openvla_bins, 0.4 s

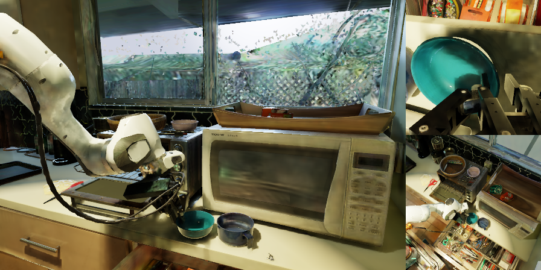R -76 259 771, 33 91 26, -89 21 41, 26. Camera 436, -1 -98 -19

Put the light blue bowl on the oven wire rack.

128 128 128 128 128 129 0
